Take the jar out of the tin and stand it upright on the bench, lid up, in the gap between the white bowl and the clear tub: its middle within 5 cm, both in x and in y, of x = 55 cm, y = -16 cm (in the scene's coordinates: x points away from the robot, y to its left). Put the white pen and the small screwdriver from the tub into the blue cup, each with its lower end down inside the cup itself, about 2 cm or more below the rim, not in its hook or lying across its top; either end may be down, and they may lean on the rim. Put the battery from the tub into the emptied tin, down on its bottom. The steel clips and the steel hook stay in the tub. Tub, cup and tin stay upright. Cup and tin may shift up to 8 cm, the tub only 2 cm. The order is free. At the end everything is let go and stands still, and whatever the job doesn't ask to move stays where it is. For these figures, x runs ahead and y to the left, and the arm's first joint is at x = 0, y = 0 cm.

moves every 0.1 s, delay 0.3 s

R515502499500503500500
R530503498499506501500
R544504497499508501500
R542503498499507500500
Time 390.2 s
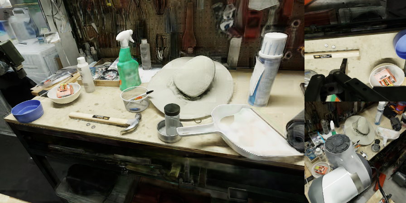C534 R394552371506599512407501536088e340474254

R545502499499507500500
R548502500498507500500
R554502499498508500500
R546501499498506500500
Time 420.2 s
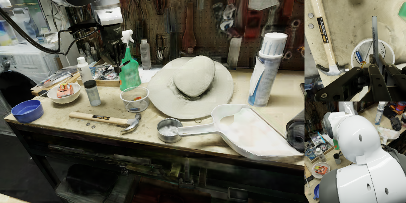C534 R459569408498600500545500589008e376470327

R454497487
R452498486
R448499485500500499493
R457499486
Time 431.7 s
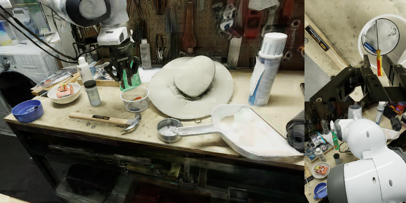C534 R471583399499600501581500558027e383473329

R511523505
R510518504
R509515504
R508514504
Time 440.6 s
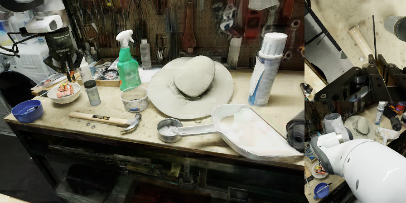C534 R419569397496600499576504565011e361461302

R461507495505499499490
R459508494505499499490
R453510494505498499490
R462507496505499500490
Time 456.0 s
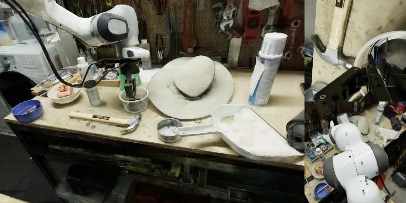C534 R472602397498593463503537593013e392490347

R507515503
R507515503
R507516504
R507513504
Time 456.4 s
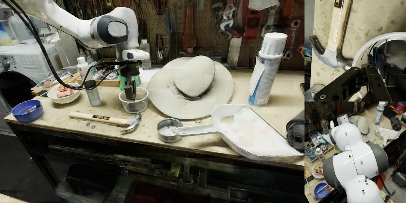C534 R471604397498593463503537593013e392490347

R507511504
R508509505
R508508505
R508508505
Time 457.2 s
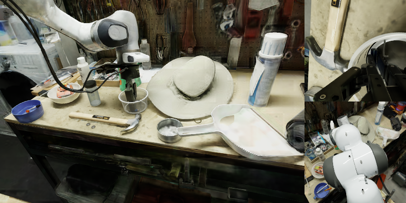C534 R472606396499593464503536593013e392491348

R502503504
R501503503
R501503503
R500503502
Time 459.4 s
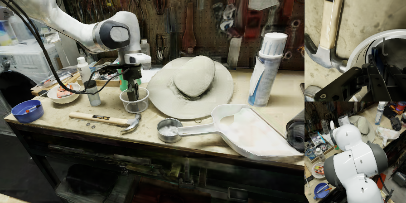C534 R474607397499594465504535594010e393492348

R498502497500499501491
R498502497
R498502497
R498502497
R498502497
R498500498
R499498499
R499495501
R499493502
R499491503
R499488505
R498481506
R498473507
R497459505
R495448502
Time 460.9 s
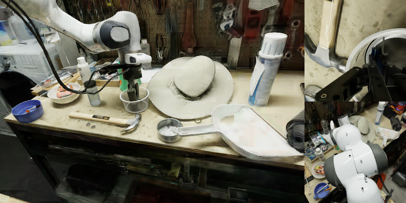C534 R474607398499594466504534594010e393492348

R494439500
R492434498
R492447496
R492463494
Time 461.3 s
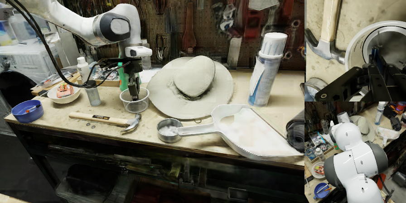C534 R475598401500594466505533594010e393491347

R492478493498498502491
R492486493497498502491
R492487493497499501491
R493487493497499501491
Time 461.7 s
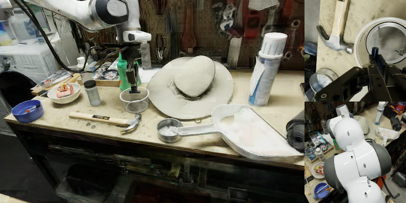C534 R475588401499595468504532594010e391488345

R494487495
R496488496
R498492497
R500496497
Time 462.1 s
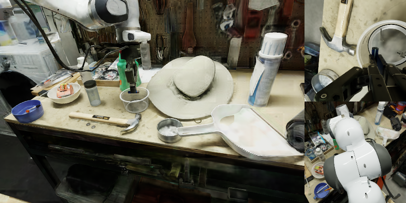C534 R474587400498594466504534594010e391488345

R501500498
R501502498
R500503498
R500503499
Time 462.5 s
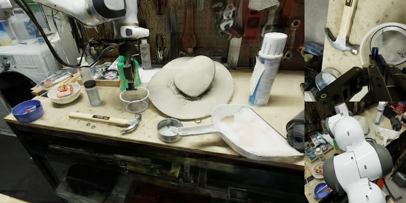C534 R473584400499594465503535594010e390487344

R500503500
R500502500
hold
hold
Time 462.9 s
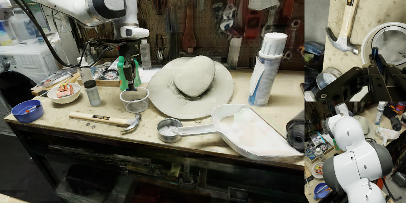C534 R473585399498594465503535593010e390487344

R501501501
R502500502
R502500502
R501501502
R501500502
R502500502
R502501501
R501501501
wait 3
R507500492502493502491
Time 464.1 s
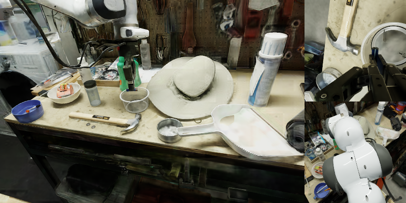C534 R473585400499594465503535594010e390486344

R514500484503485503491
R520499476505479504491
R521497471506477505491
R520495469506476506491
R517493469506476506491
R516494471506475506491
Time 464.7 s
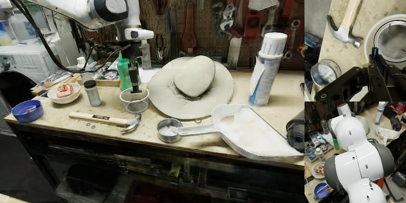C534 R480586395502595468486532594010e391485342

R514494472506475506491
R514495474507474506491
R514495475507474506491
R514496475507475506491
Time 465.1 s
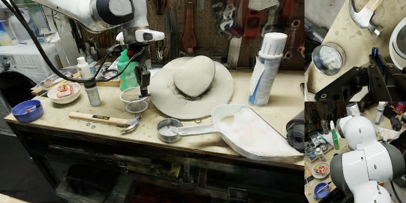C534 R488585386505596473462526589010e393482337

R514496476508475507491
R514496477508475507491
R514496478509475507491
R514496479509476507491
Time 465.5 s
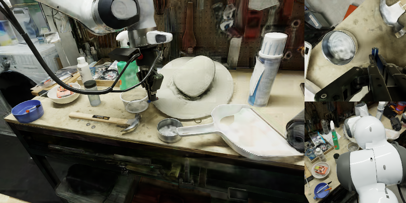C534 R495585377506597479439521576010e394480332

R515497479509476507491
R514500482509475507491
R513503484508475506491
R512516489507480505491
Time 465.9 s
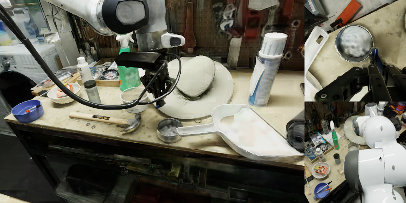C534 R501585369505599485420512559010e397480327

R511529492506486504491
R508530497505491503491
R505534502504495502491
R503532505504498501491
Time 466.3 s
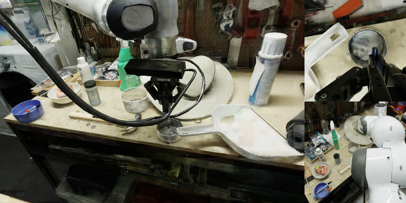C534 R505587362502600491409506541010e400481324

R501528507504499501491
R500524506504500501491
R500516505504500501491
R500512505504500501491
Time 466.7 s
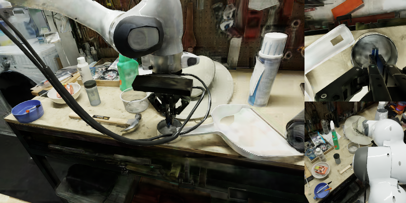C534 R506597362502600491407505537010e403484325

R500511505504500501491
R500510505503500501491
R500511505503500501491
R500511504503501501491
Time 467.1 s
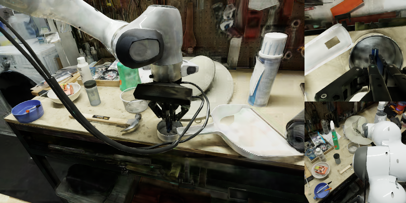C534 R506602362502600492407505537010e405485326

R501512504503501501491
R501511504504501501491
R501508504504501501491
R500505504504501501491
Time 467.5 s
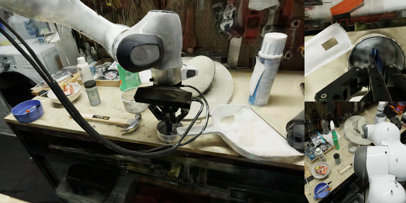C534 R506605362502600491407505536010e406486327

R500502505503500501491
R500501505503500501491
R500501505503500501491
R500501505503500501491
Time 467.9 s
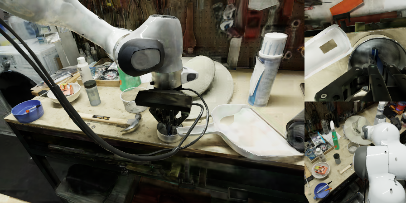C534 R506607362502600492407505537010e406487327

R500501505503500501491
R500501504
R499501504
R499501503
R500500501
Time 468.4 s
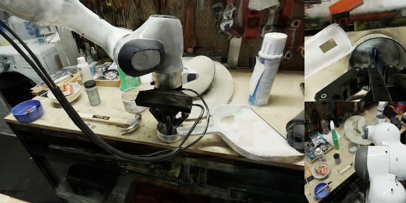C534 R506607362501600493407504537010e407487326

hold
hold
hold
R500500500500500500514
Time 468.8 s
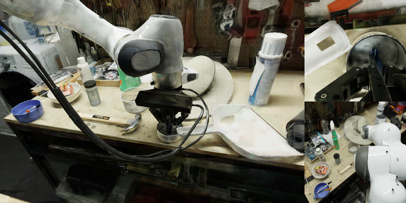C534 R506607363501600495407503537010e407487326

R500500500500501500511
R500500500500501500511
hold
hold
hold
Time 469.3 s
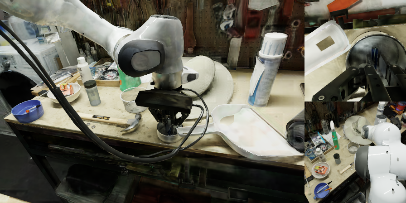C534 R506607363501600495407503537022e407487326

hold
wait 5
R501476499
R501451499
R499429499500500500540
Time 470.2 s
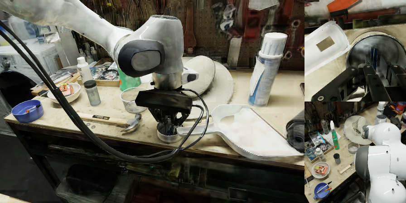C534 R506607363501600495407503537020e406487326

R495414497499500501540
R493434495499499501540
R492460493498499501540
R492486492497499502540
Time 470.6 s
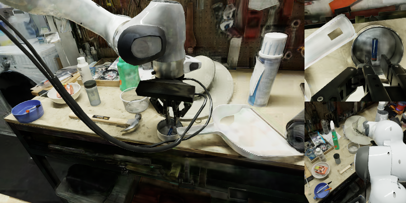C534 R508592364502600496407503538032e404484324

R493500492496499502538
R494503493496499502529
R495502493497499502520
R496500495497499501511
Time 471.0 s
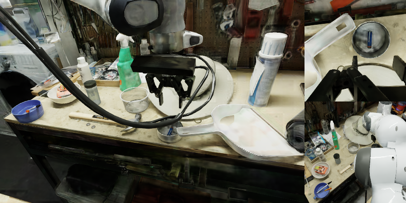C534 R508582365502600498407503538068e400480322

R498499496
R499499498
hold
R499498501
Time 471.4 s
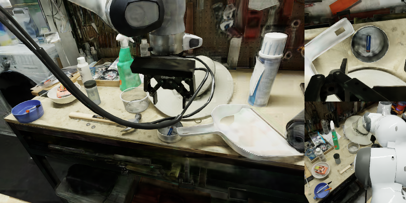C534 R507583363501600495407503537089e400480322

hold
hold
hold
hold
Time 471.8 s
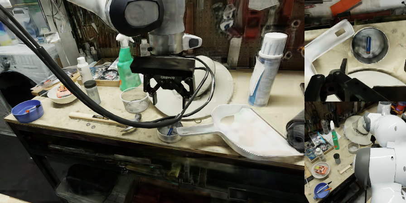C534 R506583363501600494407503537089e400480322

hold
hold
hold
hold
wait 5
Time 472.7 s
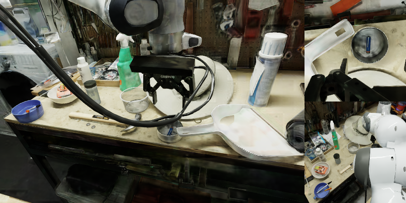C534 R506582363501600494407503537089e400480322

hold
hold
hold
hold
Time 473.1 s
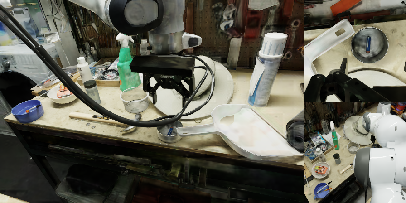C534 R506582363501600494407503537089e400480322

done
